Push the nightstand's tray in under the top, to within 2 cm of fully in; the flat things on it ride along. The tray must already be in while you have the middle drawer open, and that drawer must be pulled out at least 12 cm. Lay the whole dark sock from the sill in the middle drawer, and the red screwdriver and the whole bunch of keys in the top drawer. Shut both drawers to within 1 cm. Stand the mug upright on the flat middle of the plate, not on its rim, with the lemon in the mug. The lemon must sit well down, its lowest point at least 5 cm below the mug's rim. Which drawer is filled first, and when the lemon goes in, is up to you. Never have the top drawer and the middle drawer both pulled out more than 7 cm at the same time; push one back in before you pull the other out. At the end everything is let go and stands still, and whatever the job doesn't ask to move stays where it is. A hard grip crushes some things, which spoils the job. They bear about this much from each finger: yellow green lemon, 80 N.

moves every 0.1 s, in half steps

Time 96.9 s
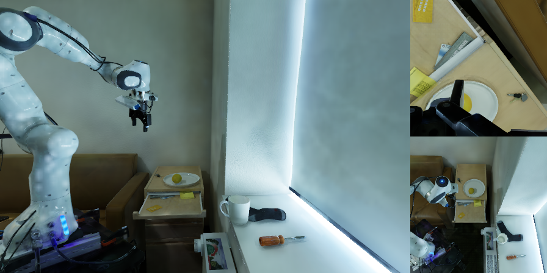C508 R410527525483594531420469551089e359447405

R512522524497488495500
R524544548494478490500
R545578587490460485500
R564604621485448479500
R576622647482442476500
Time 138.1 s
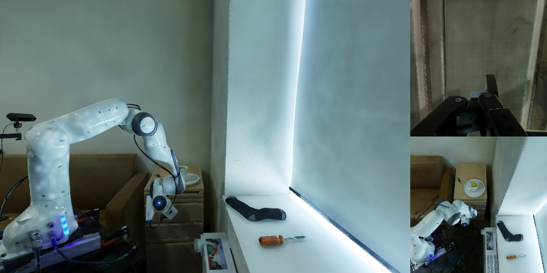C508 R437657567493549587495413549040e421514481

R498540516
R499542510
R499544502
R500544492
R502542484
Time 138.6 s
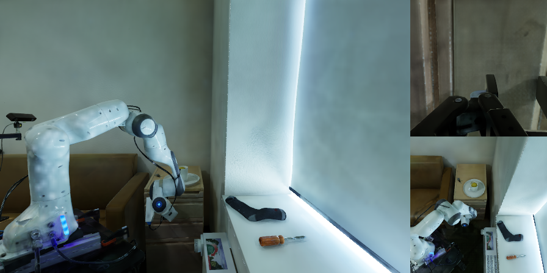C508 R436659566493550586496413550040e421515481

R505540474
R505538466498500501500
R506534450496498499500
R503530437496494499500
R504522418494490498500
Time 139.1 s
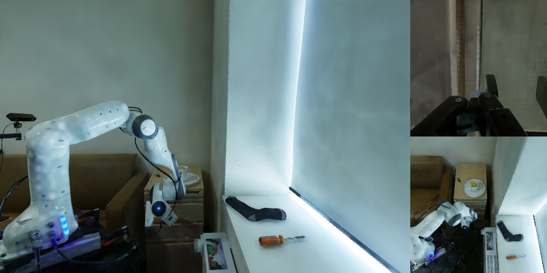C508 R438664558494552585497415552040e423516480

R501516407494486498500
R501508399494484498500
R500500394494482498500
R500494394495480496500
R499492396495480496500
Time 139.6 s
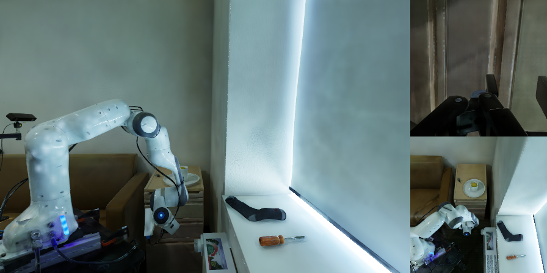C508 R441666539488555582493417555040e427515475

R499490396495480496500
R497492398494480498500
R497494398494480498500
R497494398494480498500
R498496400495482496500
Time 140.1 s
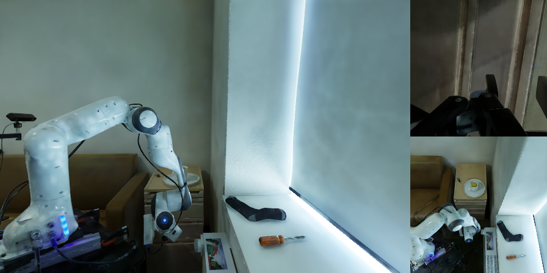C508 R442665520482558579488419557040e430511470

R499496404495482496500
R496478439495484496500
R495458474495488496500
R493440494493490496500
R490428497489490495500
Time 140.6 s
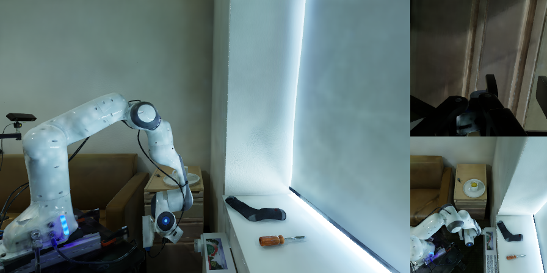C508 R443661511480560578485420558040e431505467

R491424481481490495500
R491424464474490495500
R492444467478492496500
R492466475484494498500
R492486483489494501500
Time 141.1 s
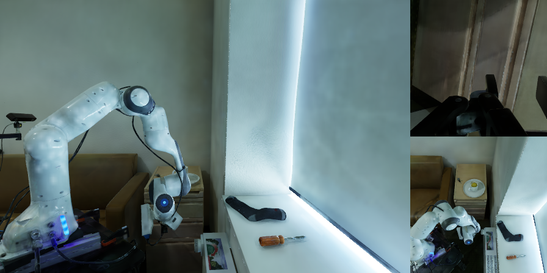C508 R443649508481566573481425563040e425492466

R493504488491494502500
R497512489491494502500
R500512492491494502500
R502510494493496502500
R504508499496496501500
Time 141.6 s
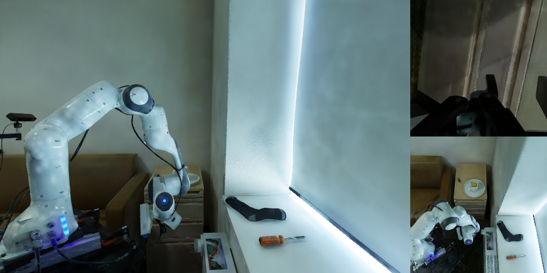C508 R441649506479568571481426565040e425491466

R505506504
R507506504
R505506504
R504506501
R501506498
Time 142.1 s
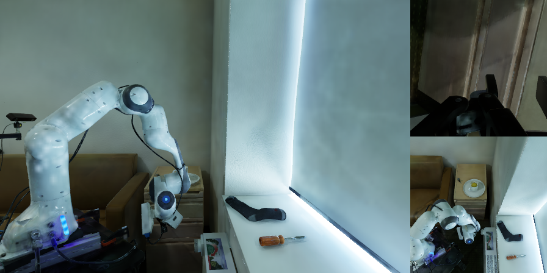C508 R442649507479568570480427565040e424491467

R501506498
R498506499
R500504500
hold
hold
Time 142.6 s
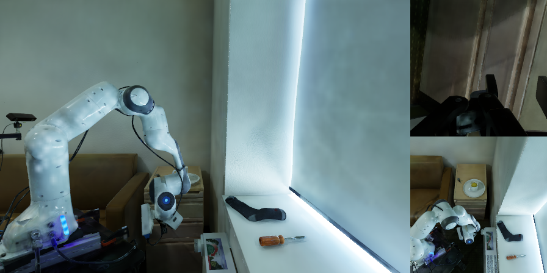C508 R442650507479569570480427566040e424492467

hold
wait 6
R496498536504506501500
R493498573510510501500
R489500617516516502500
R486506648520520503500
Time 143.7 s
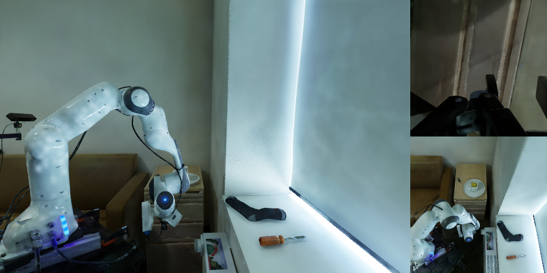C508 R441649517481564574484424562040e424493469

R485514660520520503500
R484520664520520503500
R484522664520520503500
R487524662520522503500
R489534638514518502500
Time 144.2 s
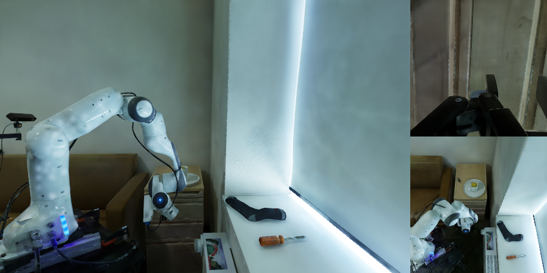C508 R438649547489553584494415553040e422500475

R493546616510514501500
R498550584504508499500
R501550565501506498500
R503544551499506498500
R504538547496506499500
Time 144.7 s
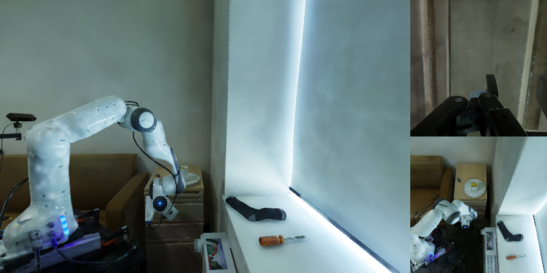C508 R437655562491549587495413548040e420510481

R501530542496506499500
R498524539496506501500
R497520532496504501500
R497520526494504500500
R496522522494504500500
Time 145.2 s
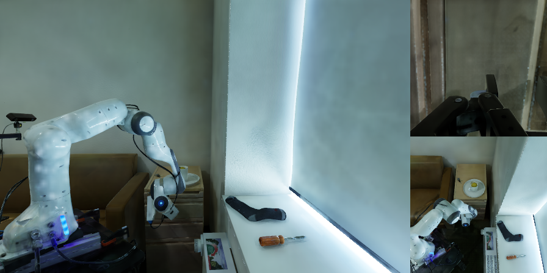C508 R437657567491549587495413549040e419514483

R495522519496504501500
R495526517
R496528515
R495532511
R495534509496506499500
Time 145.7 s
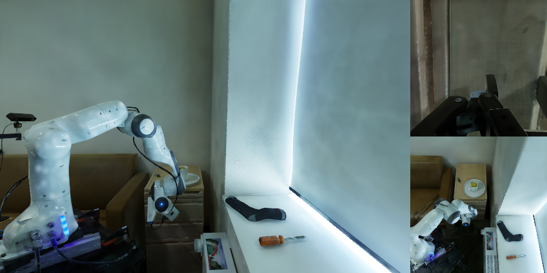C508 R437659568491549587495413549040e419516483

R494530507496506499500
R500500500500500500500
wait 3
R498498506500502500500
R497496510498504499500
R496500514
R494504513
R495506511
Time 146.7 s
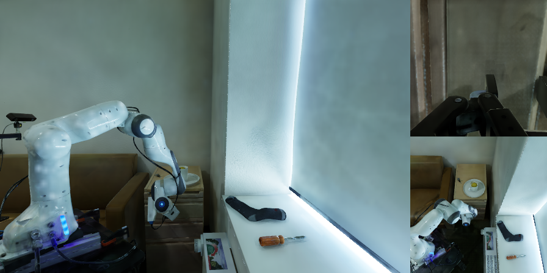C508 R438659569491548587495413548040e419517483

R493506511
R493510509
R493516509
R493520509
R493524509
R495522509
R495522509
R495522509
R495522509
R495522509
R495522509
R495522509
R495522509
R495522509
R495522509
R495522509
R495522509
R495522509
R494526507
R495530505
R495536503
R496540501
R495544495
R497546489
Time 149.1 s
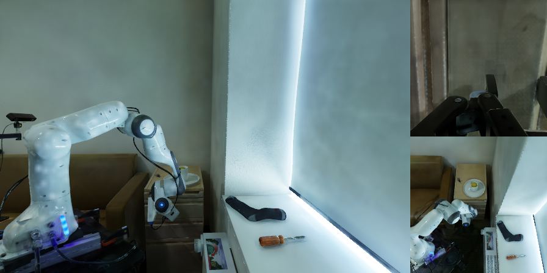C508 R437659569491548587495412548040e419517483

R497548481
R497548472494504500500
R498548460494504500500
R500548448492504498500
R501546434490504499500
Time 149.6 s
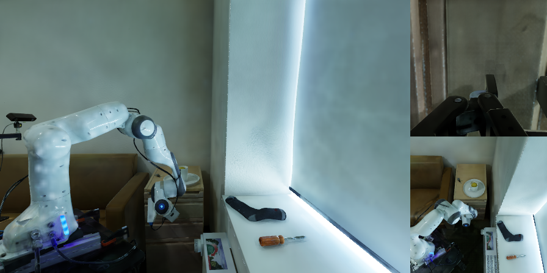C508 R437659569491546588496411546041e420518483

R501546419488502499500
R503538405486502498500
R504532395485502496500
R504532402483502495500
R503532412483502495500
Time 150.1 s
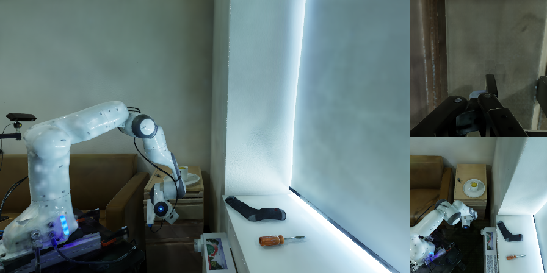C508 R438659564492546588497411546041e421517482

R502532426485502496500
R501532436486500496500
R501532442486500496500
R501532444486500496500
R501532444486500496500
R501532444486500496500
R501532444486500496500
R501532444486500496500
R501532444486500496500
R501532444486500496500
R501532444486500496500
R501532444486500496500
R500500500500500500500
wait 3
R500506500
R498512499496500499500
R498516501
R498522501494500498500
R498528501493500496500
R496532501493500496500
R497538497493500496500
R498542493491500495500
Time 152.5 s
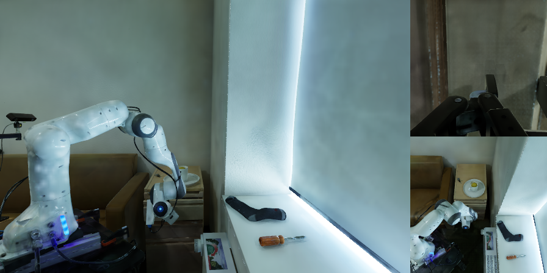C508 R438659563492546588497411546040e421516481

R498544483490500497500
R499546475490500497500
R500546461488500497500
R500548448488500497500
R500548434488500497500
R502548418486500496500
R504546393485498496500
R506546371483494495500
R506546348479490494500
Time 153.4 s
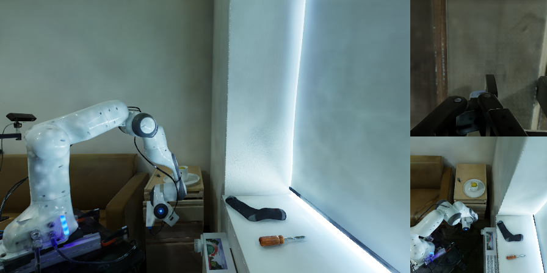C508 R438659558490546588496411545041e422515480

R509546332477488494500
R509546324475488493500
R509544324475488493500
R508544326475488493500
R507544330475486493500
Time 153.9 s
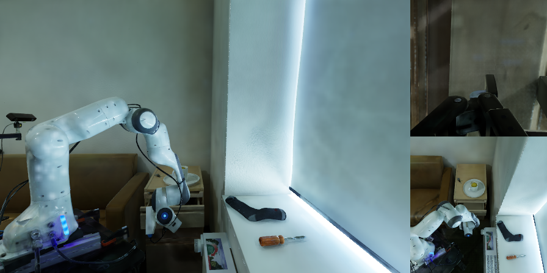C508 R440659539483549585492413549041e426512475

R507544332475486491500
R506544334475486491500
R505544340475488491500
R503544345477486492500
R501524382477490492500
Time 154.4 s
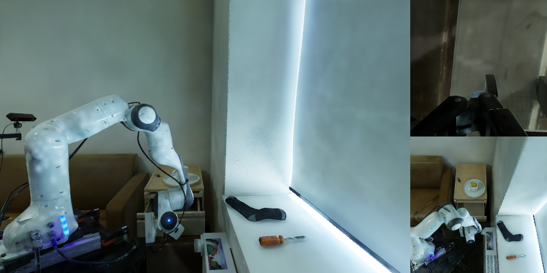C508 R442660520477553581486415552041e429508471

R497506414477494492500
R495486436475496491500
R493466448476496489500
R494444446474496489500
R493424442474498491500
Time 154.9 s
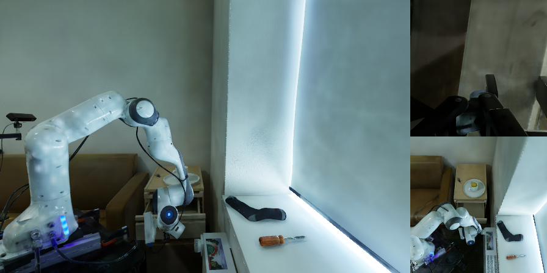C508 R444658511478563575482422560040e427503470

R487428455481498495500
R484440469488500499500
R481458480492500500500
R480474482
R480482482
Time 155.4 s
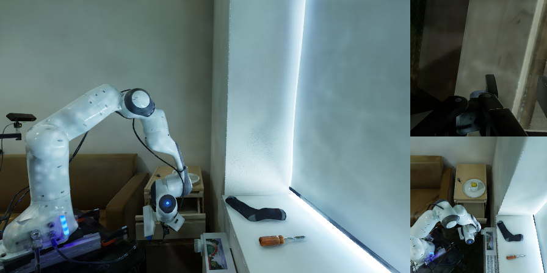C508 R444652508480567571480426565040e424495470

R483484485
R487482488
R493482494
R496486499
R500492500
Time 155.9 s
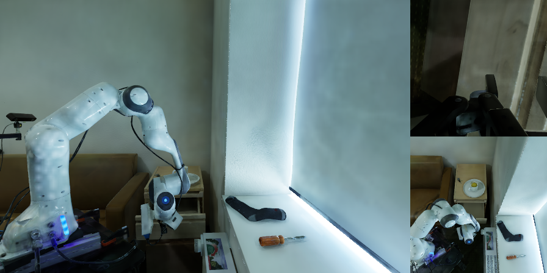C508 R442650507479569570480427566040e422492470

hold
R500504500
R500506500
R502506501
R502506501
R502506501
R502506501
R502506501
R502506501
R502504501e504506501
R500502500e500502500
R500500500e500500500
Re500500500
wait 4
R494472515493492494500
R486444529485484488500
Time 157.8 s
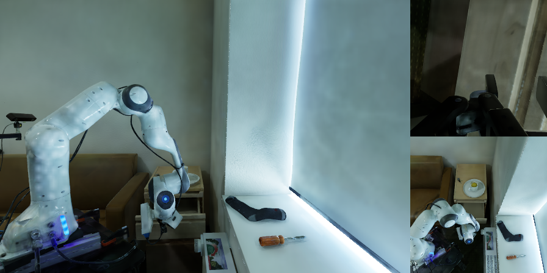C508 R442649506479570568479428567040e420489470

R472398557473470478500
R459356580464460472500
R445330603464454465500
R435322615467452462500
R429340622475450464500
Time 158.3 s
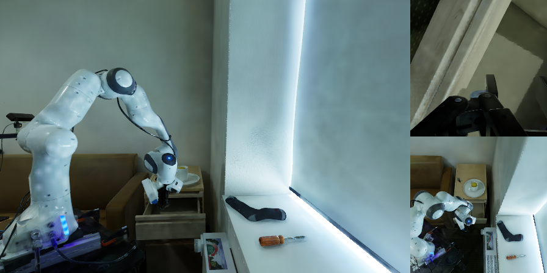C508 R436628525477587544448451570040e400472473

R431368622478450465500
R438400628484450467500
R447424633488450468500
R456438646490450470505
R462442655490448470505
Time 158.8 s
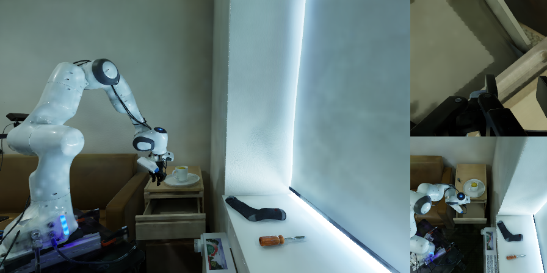C508 R423608551484595527418472550043e381464473

R463450666494452469507
R459460673495454472500
R458480677501460473500
R459496681505464474500
R460518684515474477500
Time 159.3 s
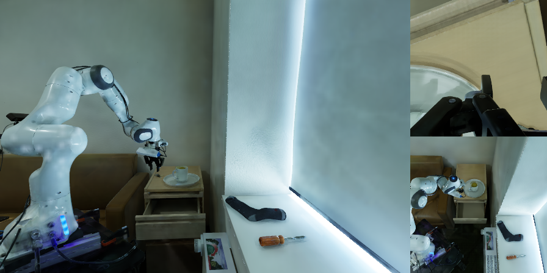C508 R413599582495597525404488525047e372470481

R459532686521480477500
R461546688531488477500
R458556692536494481500
R453560693542498484500
R453560693543500487500
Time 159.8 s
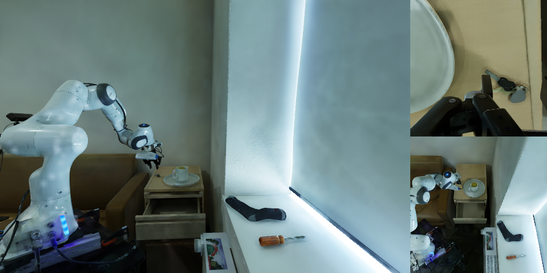C508 R404605613505590543401498516047e367488494

R462552670540500490500
R468544647535502493500
R483528601524502496500
R495512565516504500500
R500500539510504501500
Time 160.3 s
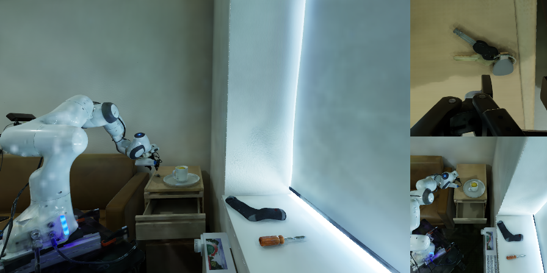C508 R398613632509582556401502514047e365507502

R504492524508504502500
R504490516505504504500
R503494511505504504500
R502498509
R503502505
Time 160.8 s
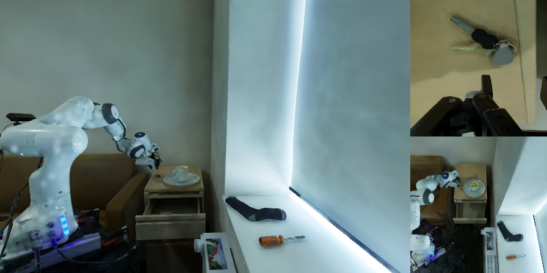C508 R398611634509581558401500517047e365508502

R501504502
R501504502
hold
hold
hold
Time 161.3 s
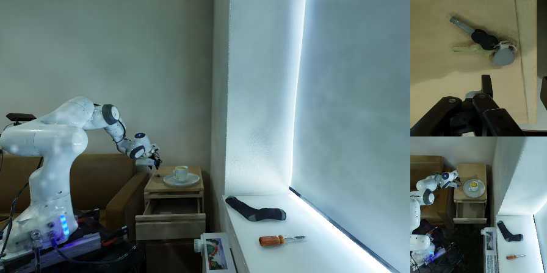C508 R398612635510581558401500517047e365509503

hold
hold
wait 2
R503528511
R507554527
R508566533
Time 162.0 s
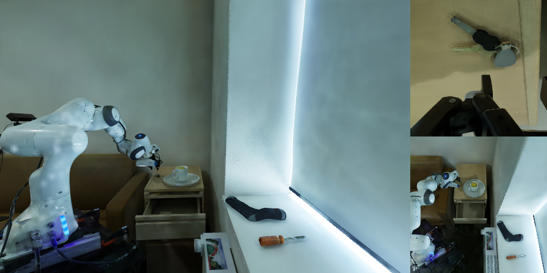C508 R399614636510581558401500516047e365512503

R508572538
R506562537
R503550536
R501540535
R499534533
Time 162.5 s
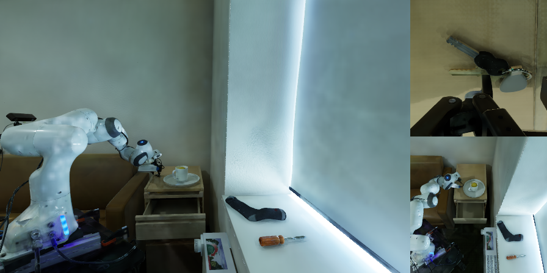C508 R400625641510580559401501515047e367527504

R499522525
R502516517
R500512508
R499512502
R500512500493504502460
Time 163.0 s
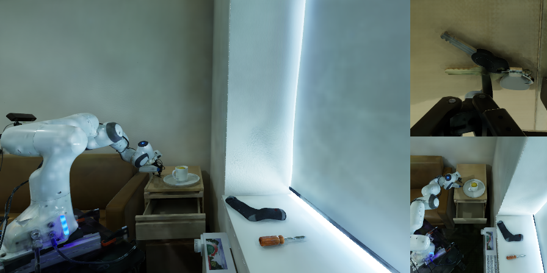C508 R400626644509579560401500515047e368533504

R501512498493504502460
R501512498496504501460
R497514495498502501468
R500516492498502499478
R500516492498502501478
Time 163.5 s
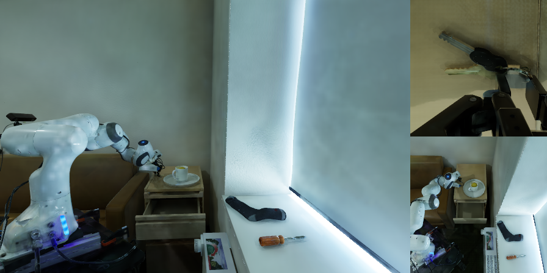C508 R400625645509580559401500516022e368533504

R500516492498502501478
R500516492
R500516492
R500516492
R500516492
R498496483
R497476474
R495456465
R495438457
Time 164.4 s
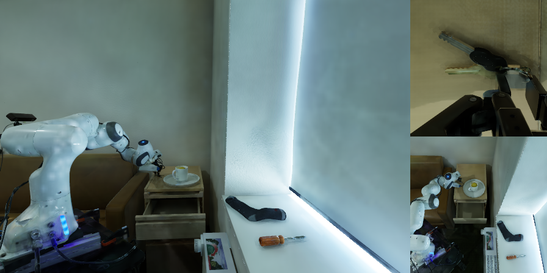C508 R401625644510581558401500517022e368530504

R490404454
R485376450
R479366449
R476366444
R477402448
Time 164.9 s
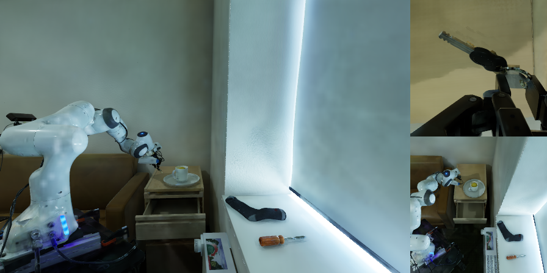C508 R401609640510581558402500518022e365514503

R479436455
R483464462
R486478469
R488480476
R488476482
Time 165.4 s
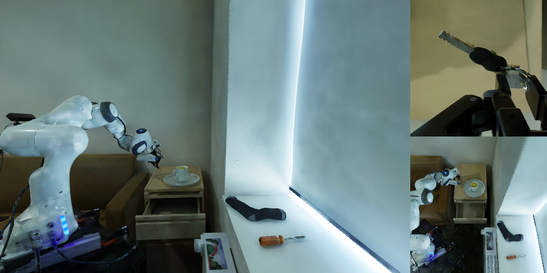C508 R400605637510581557402500518022e364506502

R488474484
R493482481
R499494481
R505506483
R507512489
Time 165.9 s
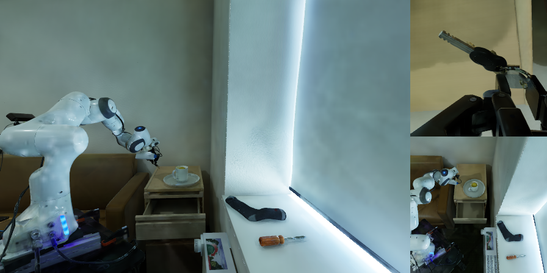C508 R399601635509581558401499516022e363502501

R505512497
R503508503
R500504506
R502502509
R502502509
R502502509
R502502509
R502502509
R502502509
R502502507
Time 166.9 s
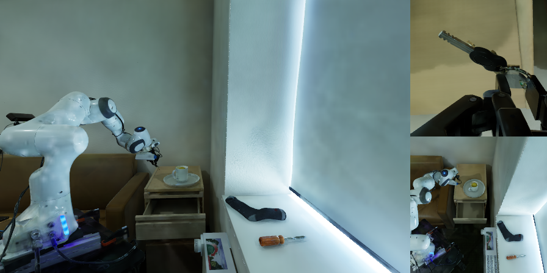C508 R399602634509581558401500516022e363502501

R503502505
R503502503
hold
hold
hold
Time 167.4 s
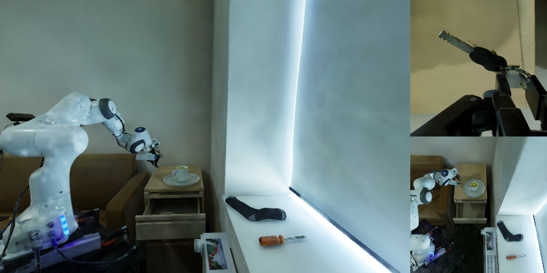C508 R399602635509581558401500516022e363502501

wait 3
R509500467496514507490
R518500434489528516490
R532500393484546527490
R533496358478558533490
R529488334475562539490
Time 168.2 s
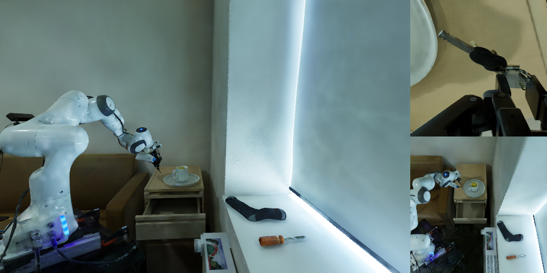C508 R406605626512584553408491537022e361498499

R526484323472564542490
R522486313474566543490
R523490309473568545490
R523504303473568545490
R522514299473568545490
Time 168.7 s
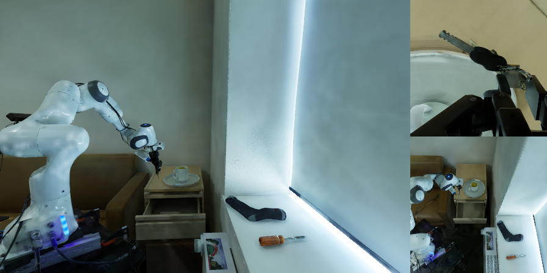C508 R415605598509593536434479572022e359484493

R523530295474566541490
R522542292475564539490
R519558296475560537490
R516568299476556535490
R513586315479550532490
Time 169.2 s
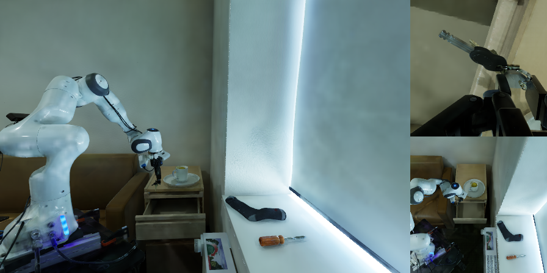C508 R424617565501598520470481593022e363479489

R513598331481546530490
R503616374485536523490
R499636413489526518490
R492652454492514512490
R493664481494506507490
